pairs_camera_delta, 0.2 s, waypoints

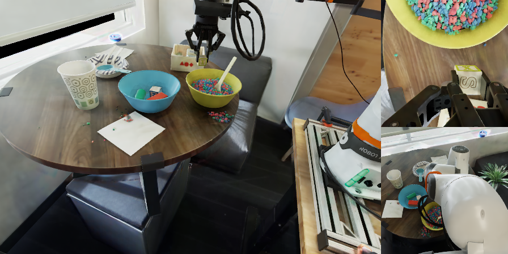R 41 -242 700, -8 81 58, -98 3 -18, 29. Camera 359, 9 -75 -65

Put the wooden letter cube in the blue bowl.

position x=-15 y=-11 z=-43 rotation rx=-0.2 ry=+0.1 rz=-0.3 grip=-29
